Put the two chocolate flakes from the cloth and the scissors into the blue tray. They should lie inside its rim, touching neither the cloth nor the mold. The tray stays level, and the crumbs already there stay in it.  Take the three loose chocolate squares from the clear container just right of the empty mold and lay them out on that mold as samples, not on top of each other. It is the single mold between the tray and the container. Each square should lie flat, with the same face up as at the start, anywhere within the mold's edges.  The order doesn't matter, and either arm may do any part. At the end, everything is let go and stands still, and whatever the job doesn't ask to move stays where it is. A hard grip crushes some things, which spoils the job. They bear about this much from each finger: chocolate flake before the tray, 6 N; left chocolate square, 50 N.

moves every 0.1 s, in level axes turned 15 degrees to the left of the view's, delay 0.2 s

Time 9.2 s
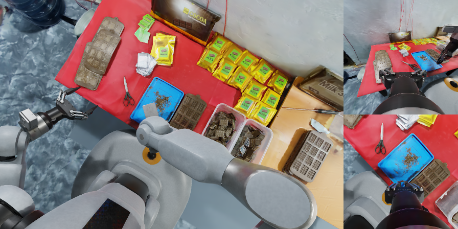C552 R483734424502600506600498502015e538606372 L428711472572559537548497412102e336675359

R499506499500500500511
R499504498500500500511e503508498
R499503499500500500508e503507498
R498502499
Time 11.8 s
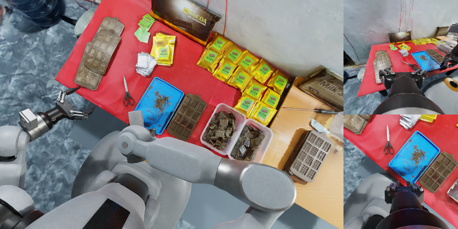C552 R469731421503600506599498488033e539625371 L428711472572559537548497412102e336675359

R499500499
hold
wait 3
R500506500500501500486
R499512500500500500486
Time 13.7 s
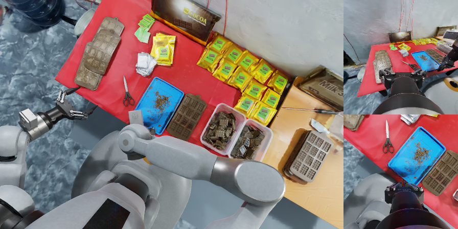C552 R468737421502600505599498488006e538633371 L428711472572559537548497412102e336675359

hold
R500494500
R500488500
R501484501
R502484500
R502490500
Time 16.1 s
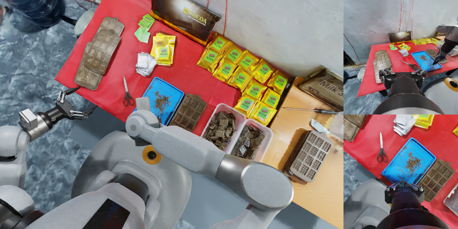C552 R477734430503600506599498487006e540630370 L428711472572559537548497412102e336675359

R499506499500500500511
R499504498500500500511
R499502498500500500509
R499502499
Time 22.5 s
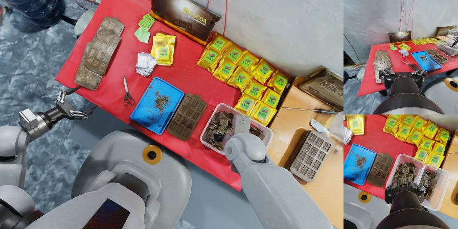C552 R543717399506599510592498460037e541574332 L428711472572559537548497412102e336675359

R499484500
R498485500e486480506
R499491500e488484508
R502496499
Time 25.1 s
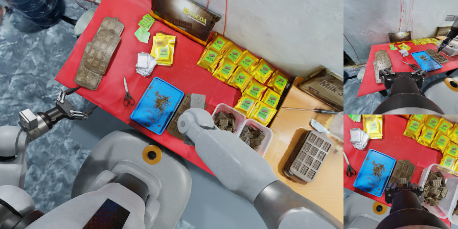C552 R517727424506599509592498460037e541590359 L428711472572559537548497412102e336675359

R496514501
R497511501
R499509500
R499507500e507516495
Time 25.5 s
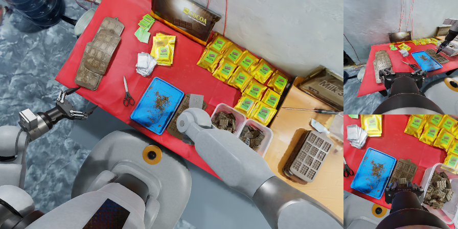C552 R517731425506599510592498460037e544596358 L428711472572559537548497412102e336675359

R500507500e508517493
R498507501
R499507500
R500505500
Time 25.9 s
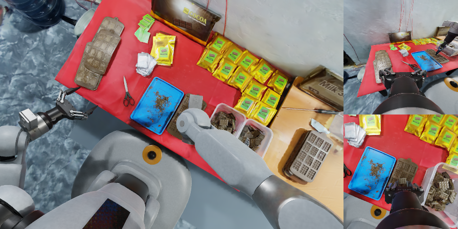C552 R517733425506599510592498460037e545600357 L428711472572559537548497412102e336675359

R500503500500500500514
R500502501500500500513e504509496
R500502500500500500510e504508496
R499502500
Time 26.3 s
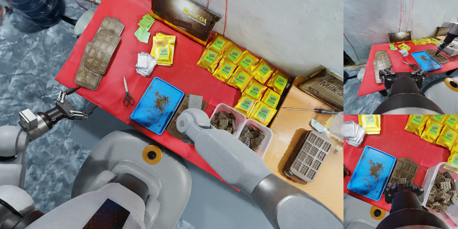C552 R517735425506599510592498460042e545601357 L428711472572559537548497412102e336675359

hold
hold
hold
hold
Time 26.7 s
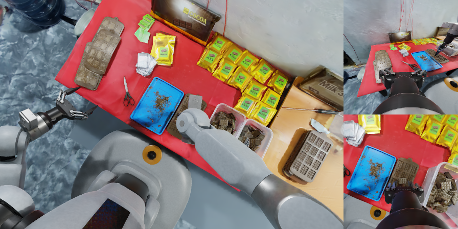C552 R517735425506599510592498460048e546602356 L428711472572559537548497412102e336675359

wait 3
R500478500
R501457499500499500500
R508447501501498500500
R515450498501497500500e504476469
R525462492501498499508e505483465
R529471489502499499508
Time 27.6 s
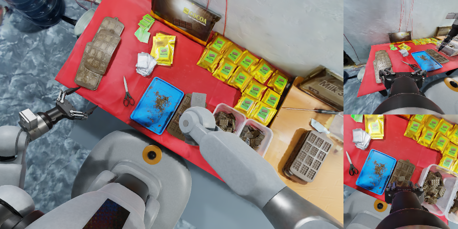C552 R520719423505600508593498463048e546594348 L428711472572559537548497412102e336675359

R532484486501499500506
R533492485
R532498485500499500500e499490482
R530500486e493479492
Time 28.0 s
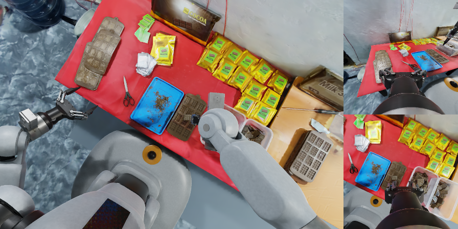C552 R530711419505599510594499465056e548590337 L428711472572559537548497412102e336675359

R529500486
R526500488
R515500493e492482505
R513500494e491482507
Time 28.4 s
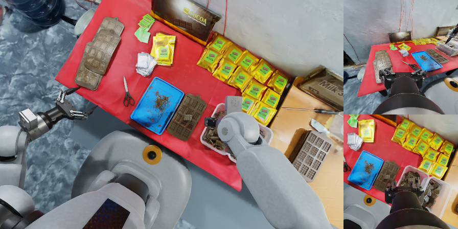C552 R542712413505599510594499466056e547585333 L428711472572559537548497412102e336675359

R515499494
R515499494500499499500
R507499497e492486508
R505500497e488481514
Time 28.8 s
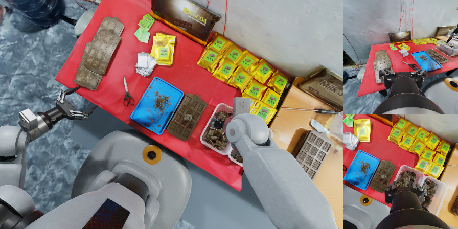C552 R546712411505599510594498467056e544580334 L428711472572559537548497412102e336675359

R508499496
R510499496
R507499498e491487511
R507499497e487484515
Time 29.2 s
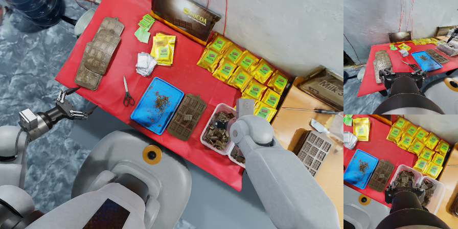C552 R548712410505599510594499467056e542577336 L428711472572559537548497412102e336675359

R509498495
R507499497
R503499500e492492510
Re492492510
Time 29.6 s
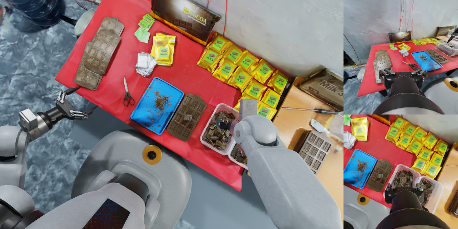C552 R550712409505599510594498467056e539573340 L428711472572559537548497412102e336675359

R503498499
R502499499
hold
hold
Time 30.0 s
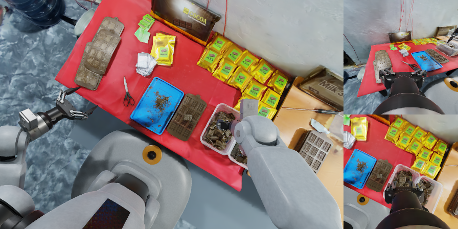C552 R550712409505599510594498467056e538572342 L428711472572559537548497412102e336675359

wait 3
R499508500500500500494
R499516500500501500494
R499520498e496504521
R499518498e493501523
R502513497
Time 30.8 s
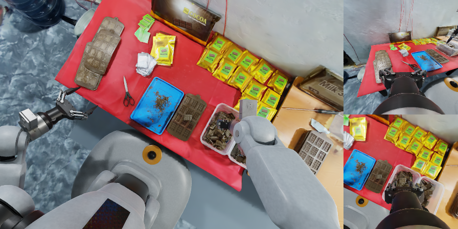C552 R550716410505599511594499466051e538573344 L428711472572559537548497412102e336675359

R501510497
R500506499499500500474
R499503499499500500474e494497511
R500502499500500500481e494496510
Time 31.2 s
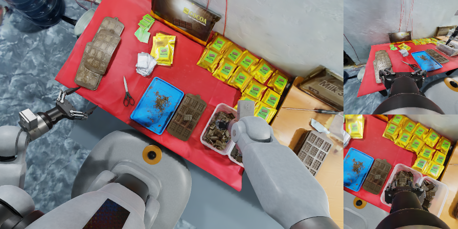C552 R551720409506599510594498466043e536573349 L428711472572559537548497412102e336675359

R500501498500500500489
R500492499500500500489
R500483499499500500489
R501476501
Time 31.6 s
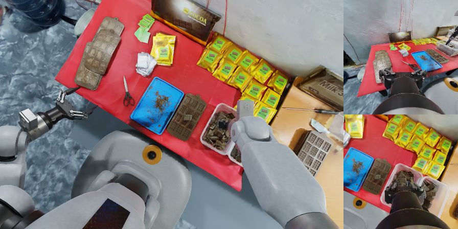C552 R550719409505599510594498466036e534571350 L428711472572559537548497412102e336675359

R500475502
R499485501
R499494501e494493501
Re496497503
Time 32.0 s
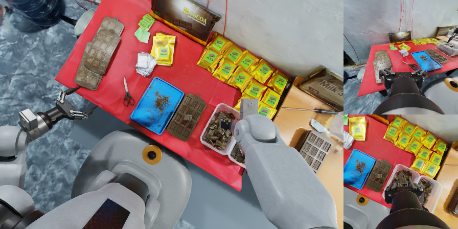C552 R551711409506599510594498466036e532567348 L428711472572559537548497412102e336675359

hold
hold
R490499511
R479498522
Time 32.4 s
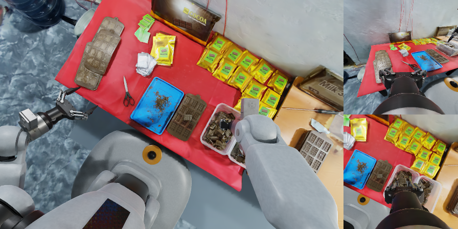C552 R551711409506599510594498466036e531566349 L428711472572559537548497412102e336675359

R477498525
R477501525
R476503526e502510512
R480503522e507512505
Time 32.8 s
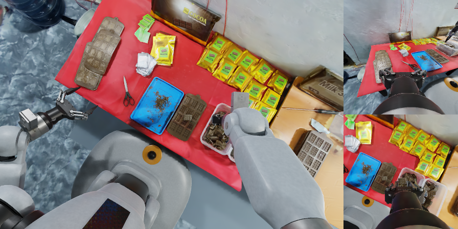C552 R543710417506599510594498465036e529566354 L428711472572559537548497412102e336675359

R478508522
R477512524
R482509517e509517507
R486513514e515523502
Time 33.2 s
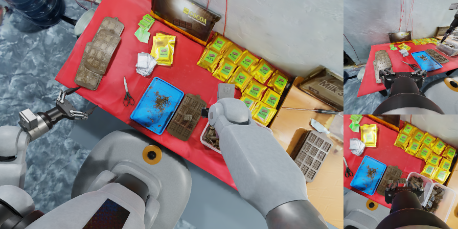C552 R535713426506599510594498465036e530571359 L428711472572559537548497412102e336675359

R483520517
R481526516
R486526512e514533508
R492526507e519536500
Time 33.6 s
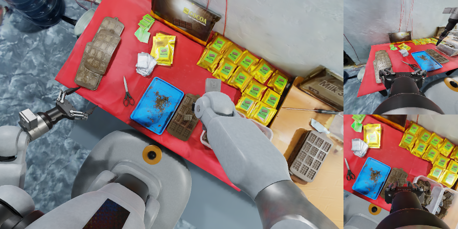C552 R529719432506599510594498466036e533579363 L428711472572559537548497412102e336675359

R490524506
R494516503
R497513503e509519497
R498512502e511521495
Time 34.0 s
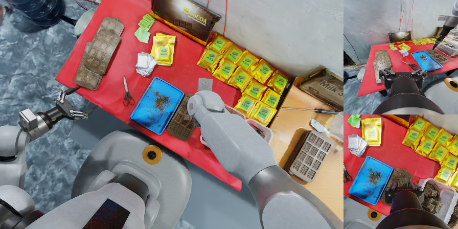C552 R527727434505599509594498466036e537589365 L428711472572559537548497412102e336675359

R495513501
R497511501
R499509501
R499508501e506513496
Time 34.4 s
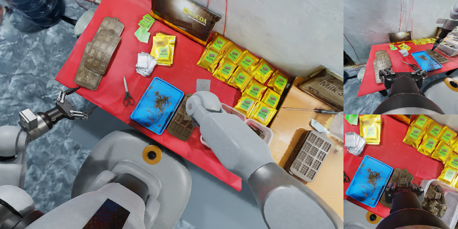C552 R527731435506599510594498466036e540594364 L428711472572559537548497412102e336675359

R499507500e507513495
R497507500
R498507500
R499505500
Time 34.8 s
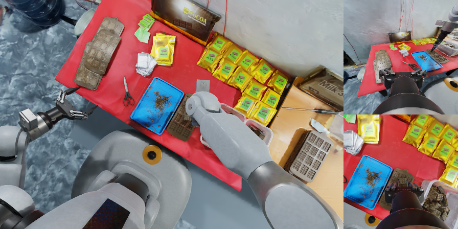C552 R526734435506599510594498466036e541598364 L428711472572559537548497412102e336675359

R499503501500500500514
R499502501500500500513
R500502500500500500510e503505497
Re503505497
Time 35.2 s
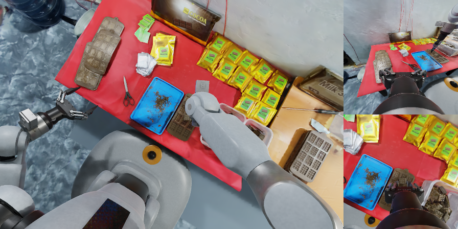C552 R526735435506599510594498466046e541599364 L428711472572559537548497412102e336675359

R498502500
hold
hold
hold
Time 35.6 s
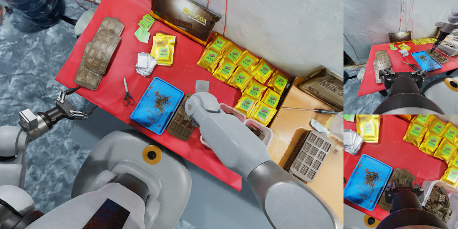C552 R526735435506599510594498466048e542600364 L428711472572559537548497412102e336675359

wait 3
R502478497499503501500
R502456495499507501500
R508446491500509500506
R509451482499508501506e506474466
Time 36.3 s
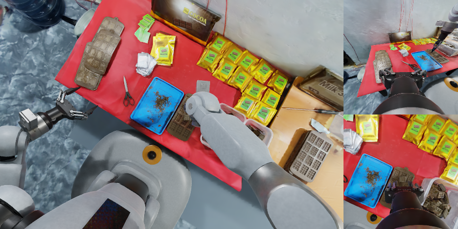C552 R526728433505600507592499461048e542596360 L428711472572559537548497412102e336675359

R511465473498508501500e509484463
R509476472499507501500
R506485477499505501500
R509490474499505500500
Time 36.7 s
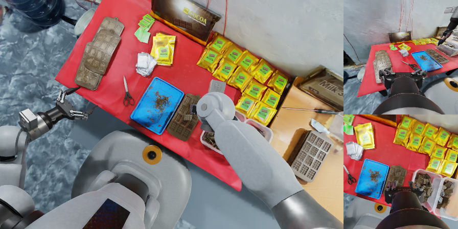C552 R530714424504600505587499450053e544588348 L428711472572559537548497412102e336675359

R511493469499505500500
R508496476499504500500
R507499477499504500500e505502476
R509500472499504501500e506504471
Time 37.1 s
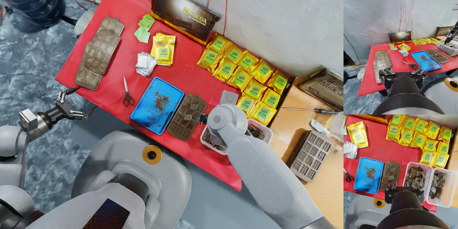C552 R534711413503600503583499445053e546585338 L428711472572559537548497412102e336675359

R509501469499504501500
R509501470499504501500
R508501474499504501500
R508501477499503500500
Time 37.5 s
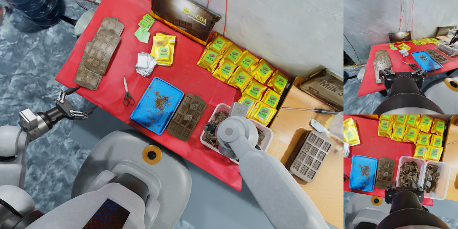C552 R537712402502600501580499440053e547586328 L428711472572559537548497412102e336675359

R504500486
R503500488500502500500
R503500488
R504500488500502500500
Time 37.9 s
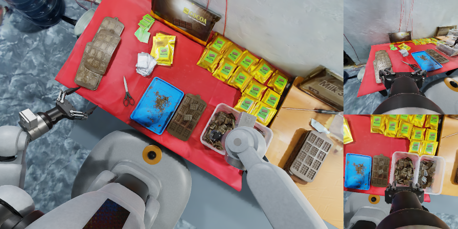C552 R540712396502600500578499438053e548586321 L428711472572559537548497412102e336675359

R503499491e497493496
R503499492e496491499
R503499493499501500500
R502500494
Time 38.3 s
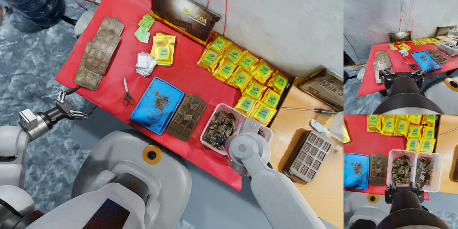C552 R541712392502600500577499436053e547586318 L428711472572559537548497412102e336675359

R502500495
R503499494
R502499496500501500500
R500499498e497493502
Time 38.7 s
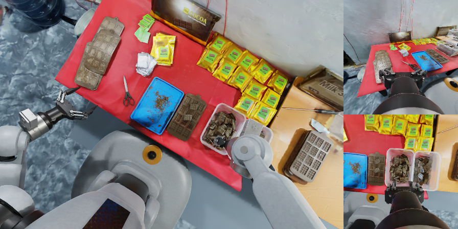C552 R542712389502600499576498436053e547584317 L428711472572559537548497412102e336675359

Re497493504
hold
hold
hold
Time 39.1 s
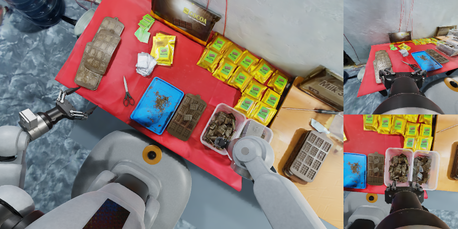C552 R542712389502600499576498435053e546583317 L428711472572559537548497412102e336675359

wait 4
R500511501500500500488
R501522503500500500488
R500526500499500500491
R499523499
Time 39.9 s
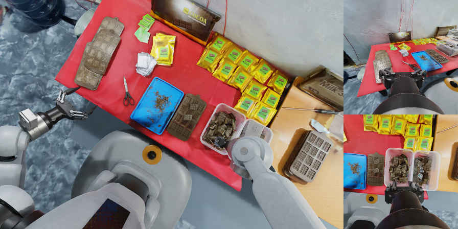C552 R542716390502600500576498435044e547584319 L428711472572559537548497412102e336675359

R499519499
R500516500
R500512500
R500509500
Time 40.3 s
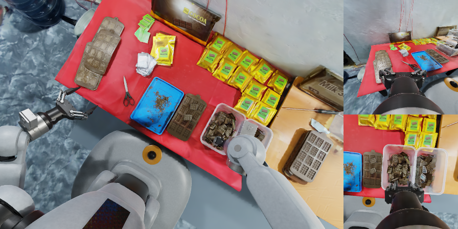C552 R542723390502600499576498435042e549588322 L428711472572559537548497412102e336675359

R500506500500500500480
R500503500500500500480
R500501501500500500486
R500501501500500500489
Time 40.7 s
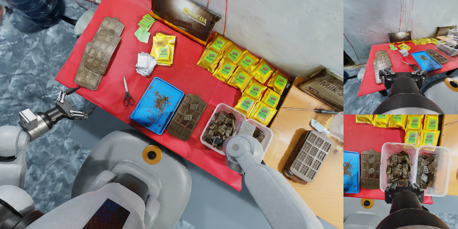C552 R542725389502600499576498435034e549590324 L428711472572559537548497412102e336675359

R500491501500500500489
R500482500500500500489
R502475501
R501474501
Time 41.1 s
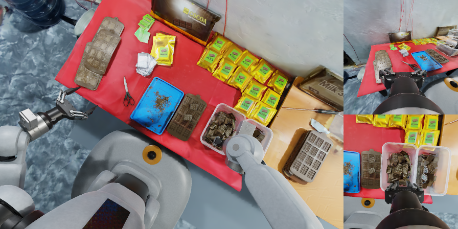C552 R542723389502600499576498435034e549588323 L428711472572559537548497412102e336675359

R501474502
R501474501
R502484501
R502493501
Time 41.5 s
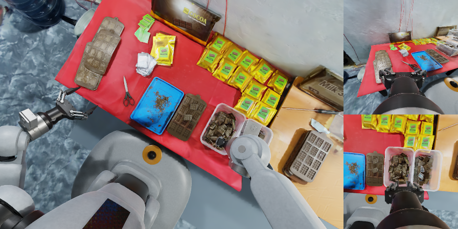C552 R542713389502600499576498435034e547584319 L428711472572559537548497412102e336675359

hold
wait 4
R488499509500498500490
R476499519500496500490
R469499524500495500490
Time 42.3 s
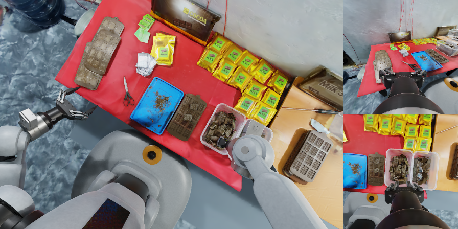C552 R542711390502600499576498435034e546583319 L428711472572559537548497412102e336675359

R480501514500497500490
R477502515501497502490
R473501519500497501490
R469501522500496502490e521588491
